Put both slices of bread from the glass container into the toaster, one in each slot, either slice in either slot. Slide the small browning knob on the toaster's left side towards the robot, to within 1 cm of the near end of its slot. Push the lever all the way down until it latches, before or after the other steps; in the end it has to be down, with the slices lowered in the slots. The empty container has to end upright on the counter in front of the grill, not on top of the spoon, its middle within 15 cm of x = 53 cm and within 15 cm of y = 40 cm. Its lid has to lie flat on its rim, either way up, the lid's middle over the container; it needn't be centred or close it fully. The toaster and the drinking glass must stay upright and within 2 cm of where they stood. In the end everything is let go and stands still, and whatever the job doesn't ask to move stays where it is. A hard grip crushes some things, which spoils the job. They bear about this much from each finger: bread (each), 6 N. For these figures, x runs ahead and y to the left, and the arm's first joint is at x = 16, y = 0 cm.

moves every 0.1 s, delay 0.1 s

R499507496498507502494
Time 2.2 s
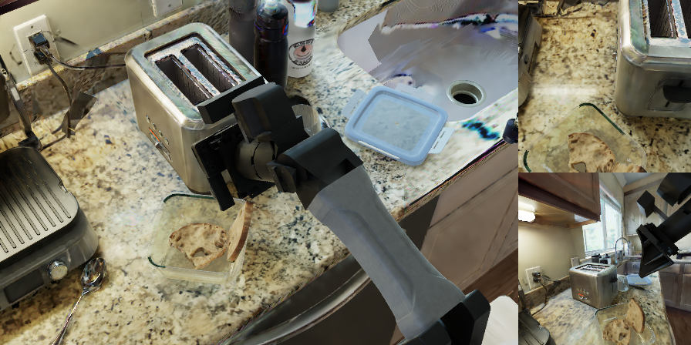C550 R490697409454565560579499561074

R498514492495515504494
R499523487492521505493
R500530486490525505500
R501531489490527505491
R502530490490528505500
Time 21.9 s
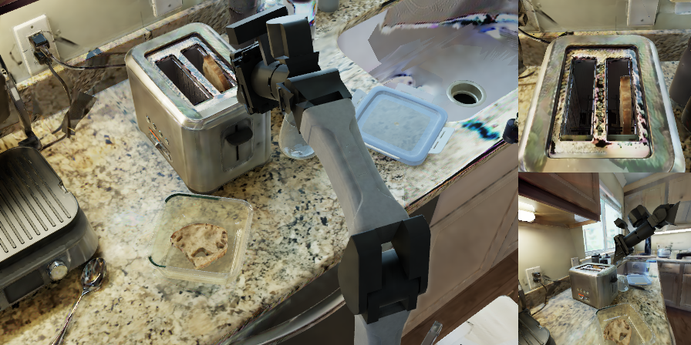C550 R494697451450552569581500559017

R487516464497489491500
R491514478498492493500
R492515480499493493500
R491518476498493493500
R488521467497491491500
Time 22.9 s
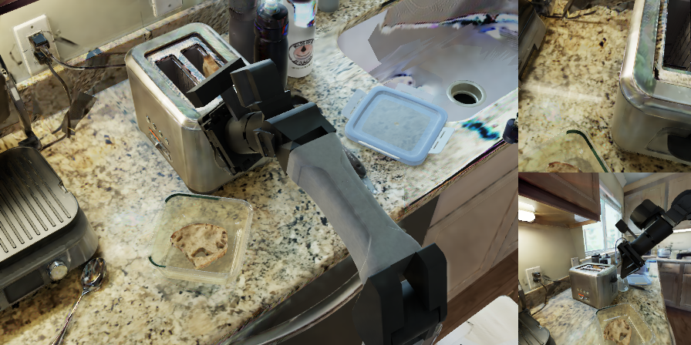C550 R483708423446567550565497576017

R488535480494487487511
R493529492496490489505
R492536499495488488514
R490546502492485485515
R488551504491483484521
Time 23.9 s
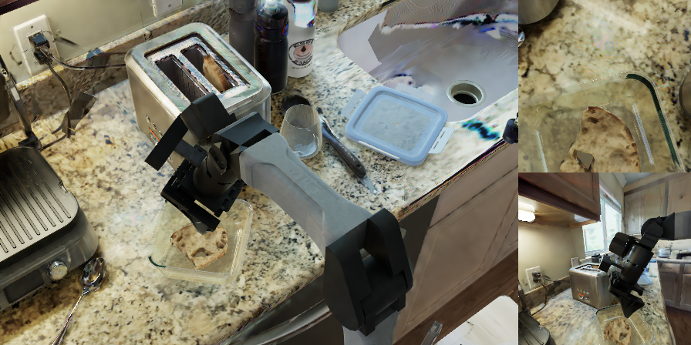C550 R479731415458588522541497591068

R489518507498491496506
R490518506497492496500
R490516507498492497500
R490514507498493498500
R490514507498493498500
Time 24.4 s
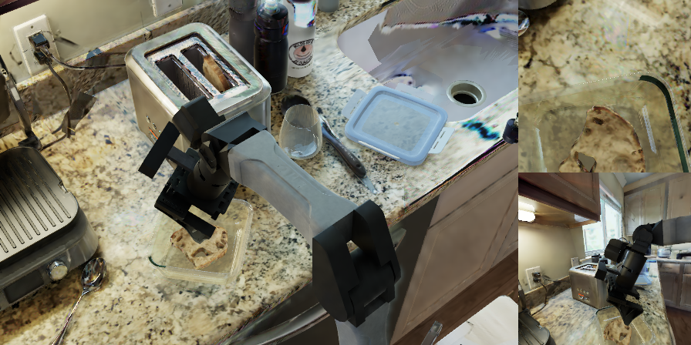C550 R478735416461591516534498594074

R490515506498493497500
R491513506499494498500
R492510506499495499500
R493508507500497500500
R493507507
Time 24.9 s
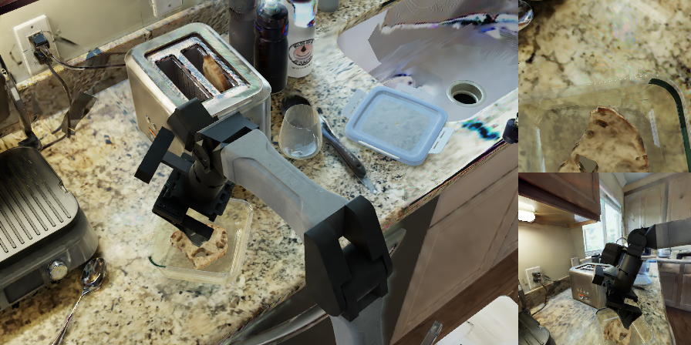C550 R477737416463592513530499595074

R493508506
R493508506
R494507506
R495503504
R497500502
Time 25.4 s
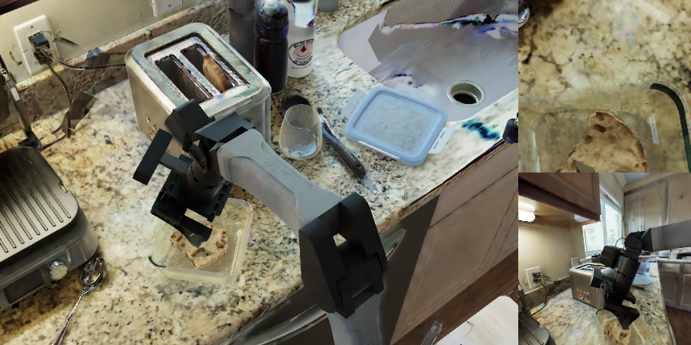C550 R476740417463592512529499596074

R498498502
hold
hold
hold
hold
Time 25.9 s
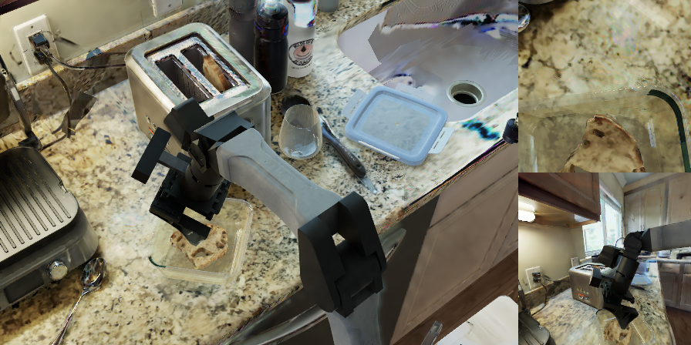C550 R475739417462592512528499596074

R489509504
R478517508
R471524510
R474525508498503498500
R483518507499504499500
R493513506500505499500
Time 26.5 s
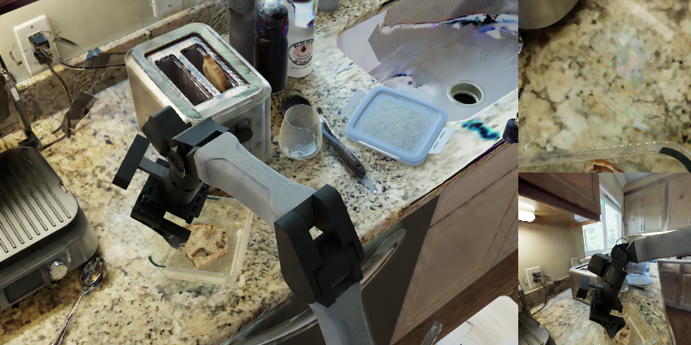C550 R464747420461592511526500597074

R500511504500504499500
R503515502500504498500
R505520500499503497500
R508521496497503496500
R509521495497503496500
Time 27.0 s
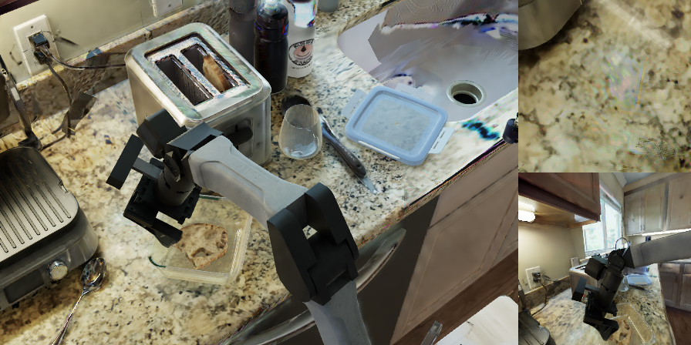C550 R462749422459590513526498596074

R508520496497503496500
R509518496497503496500
R509516495497503496500
R512515495497507496500
R515515495497511496500
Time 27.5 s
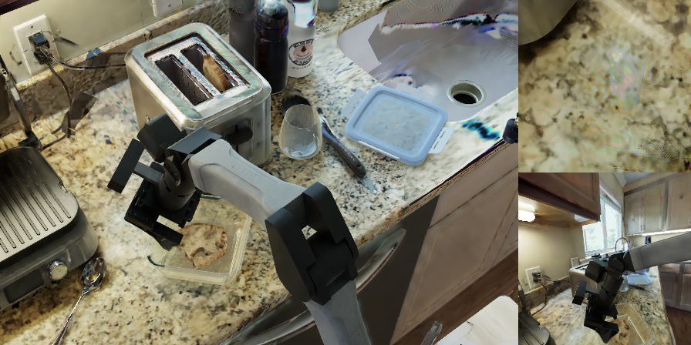C550 R462751423458590514527498596074

R517513494497512496500
R517507495497515496500
R516502496499518497500
R515500497499515498500
R515500496499512497500
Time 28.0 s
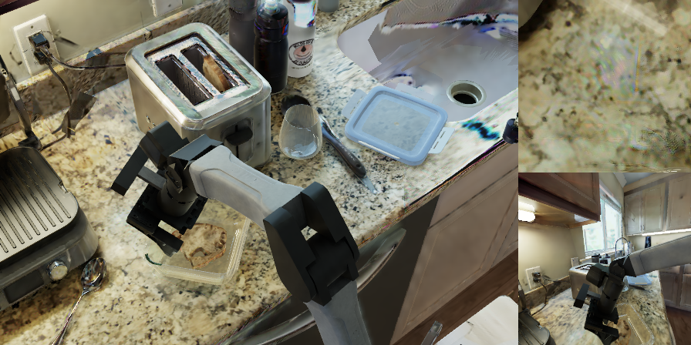C550 R463755422461591516539500592074

R513500496499508497500
R513500496499507497500
R513500496499506498500
R512500496500505498500
R510499496500504498500
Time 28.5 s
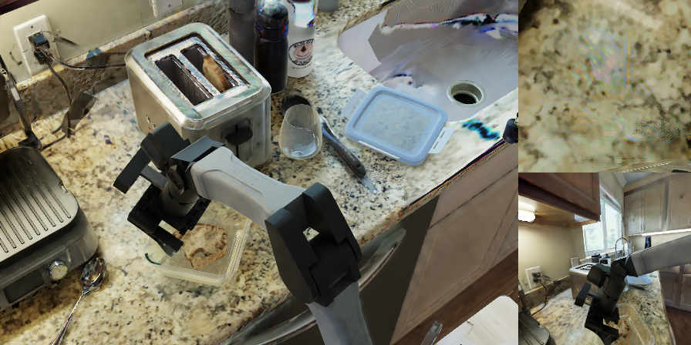C550 R465755421463591518543500590074

R507499498500502498500
R504499499
R502499499
hold
R501499500500500500495
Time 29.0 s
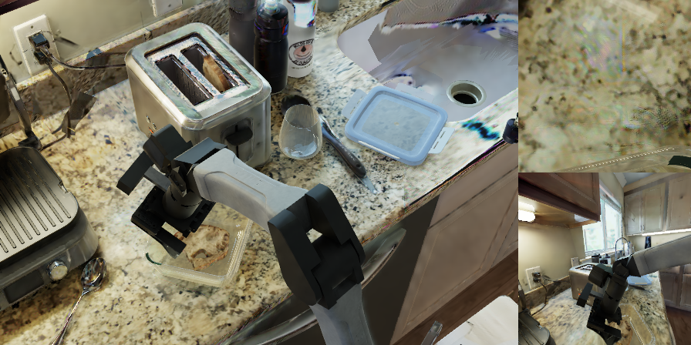C550 R466755421465592518545499589074

R500499500500500500495
R499499500500500501495
R498499500500499501495
R498499500500499501495
R498499500500499501495
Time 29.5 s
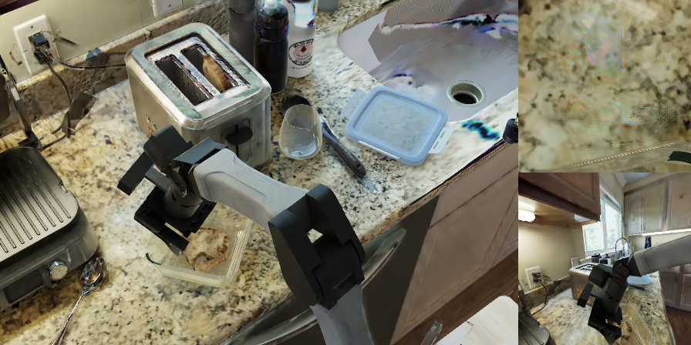C550 R467755421466592518545499589061

R499499501500499501495
R499499501500499501495
hold
hold
hold
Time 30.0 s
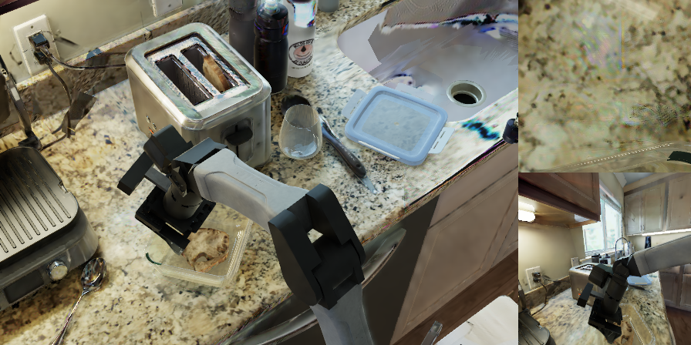C550 R467755421466592518545499589055

hold
hold
hold
hold
R500499501501500500513
R500499501501501500513
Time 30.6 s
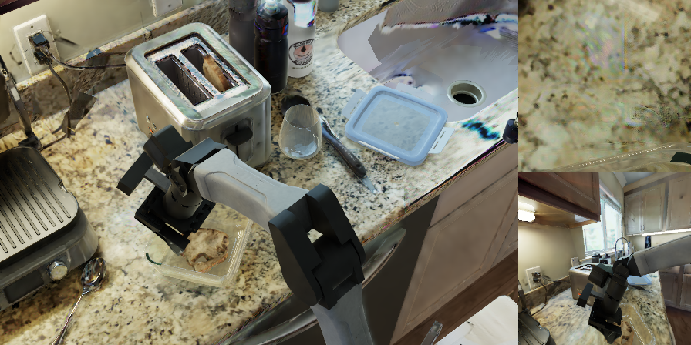C550 R466755420465592518544500590061

R500500501500501500507
hold
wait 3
R502500500
R504500499
R506500498
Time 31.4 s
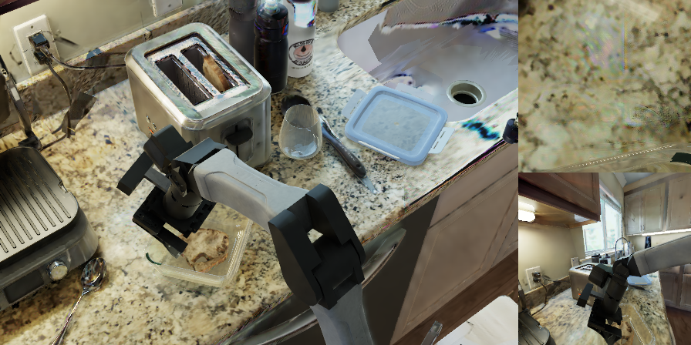C550 R466755420465592518545499590068

R507500497
R506501497
R504502498
R503503498
R503503498
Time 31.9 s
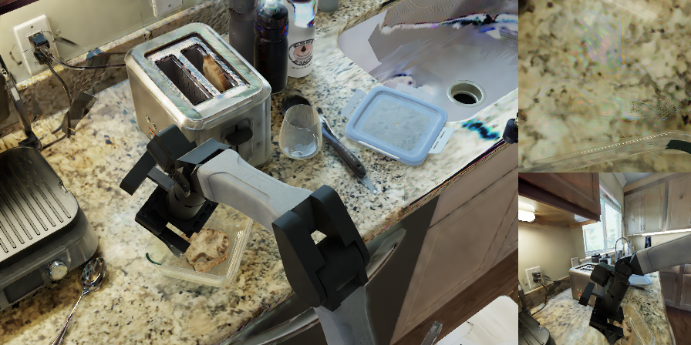C550 R468754420465592519545499589068

R503503498
R502502499
hold
hold
R500500500500500500495
R500500500500500500495
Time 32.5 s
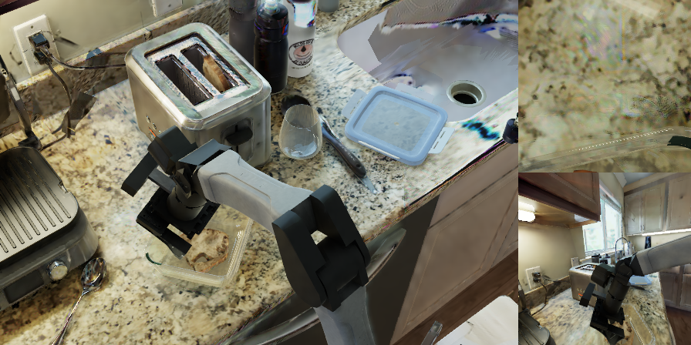C550 R468755420465592518545500589065

R500500500500500500495
R500500500500500500495
R500500500500500500495
R500500500500500500495
R500500500500500500495
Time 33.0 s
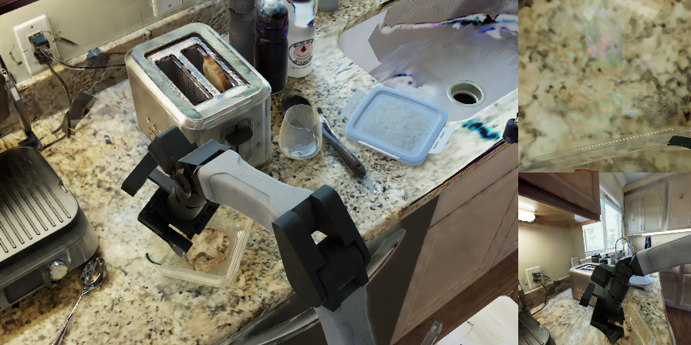C550 R468755420465592518545500589059

R500500500500500500495
R500500500500500500509
hold
hold
hold
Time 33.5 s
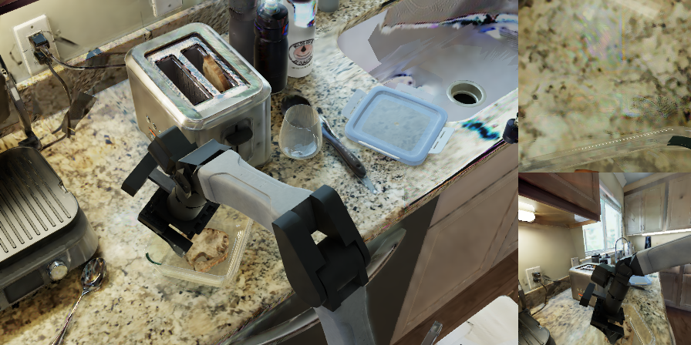C550 R468755420465592518545500589060

R500493500
R501486500
R501480500504498506500
R498475503508497514500
R499474500510495519500
R502479495508494519500
R502486492506492519500
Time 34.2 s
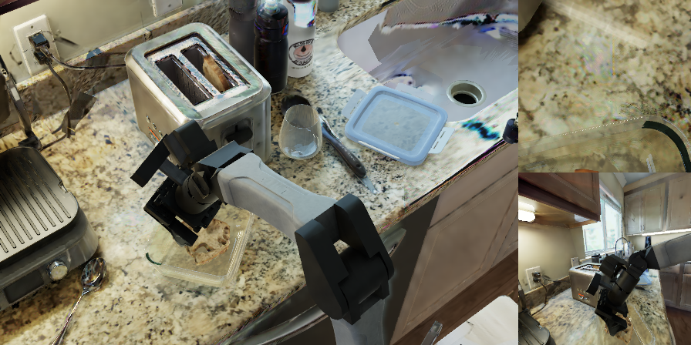C550 R469746421449581528545497589060

R502489491505491519500
R502490490505491519500
R502489489506491520500
R503491488505491520500
R504493488504491520500
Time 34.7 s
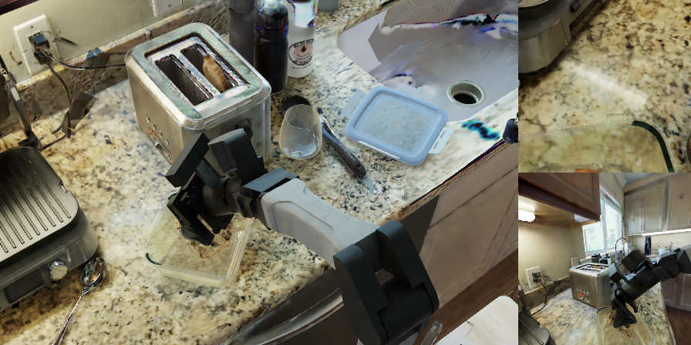C550 R471739421427558535540496592060

R505496487503491521500
R506497486502491521500
R507498484500491521500
R507498483500490521500
R507498483499490521500
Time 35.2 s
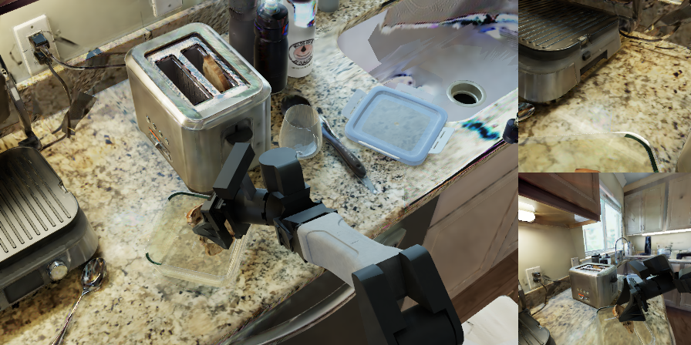C550 R476735420411528536535493593060

R507499482498490521500
R507501482497490521500
R508506482495489520500
R508518483488491511500
R507525484483492504500
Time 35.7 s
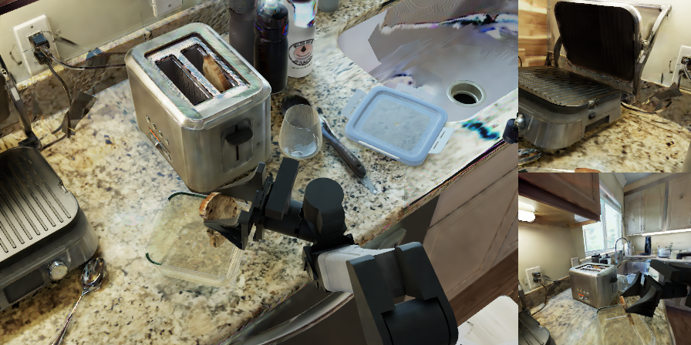C550 R481729417405494529530488595060

R505518488487494502500
R505513493491496501500
R506515495491497499500
R506514496493497498500
R506512496494498498500
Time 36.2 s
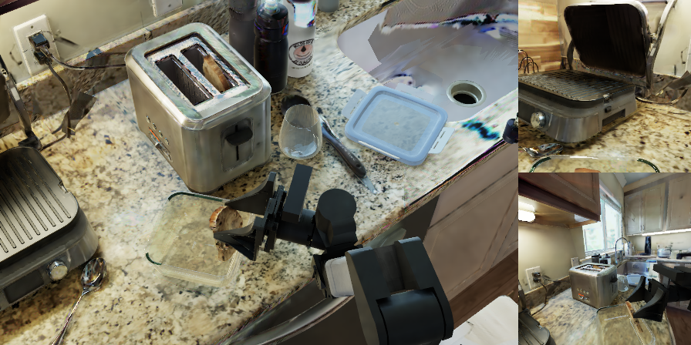C550 R484731415404495526526496596060

R503511496495498499500
R501508496497498499500
R499506498497498499500
R499505499
R500505499
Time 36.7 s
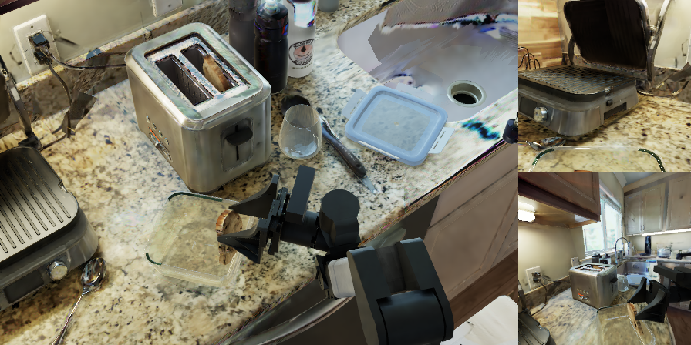C550 R485732414404496526526498597060

R499504499
R499504500
R500503500
R500503501
R500502501
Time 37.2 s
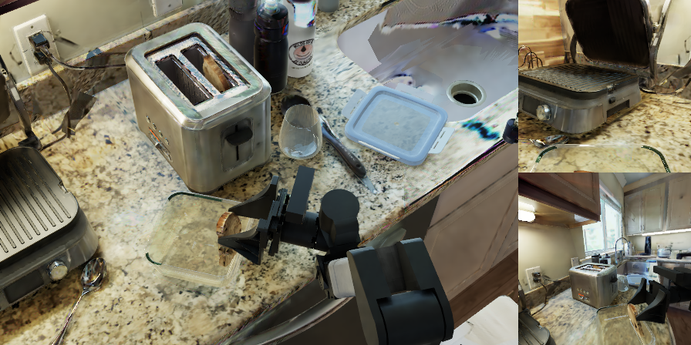C550 R485733413403497525525499597060

R500502501
R500502501
R500501502
R500501501
hold
hold
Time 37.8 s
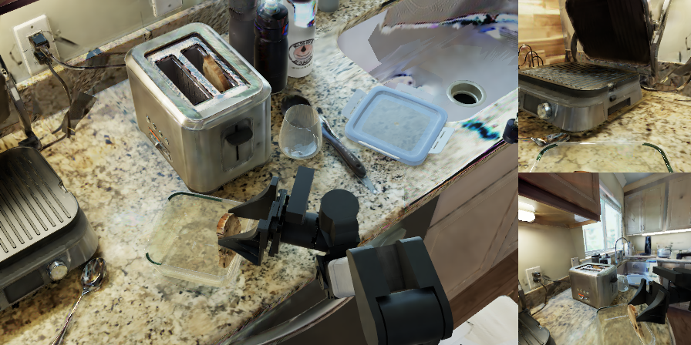C550 R485734413403497525525500597060

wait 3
R501502500500500497500
R503505500499500493500
R506499500503500493500
R509494499507500494500
R506494499507499496500
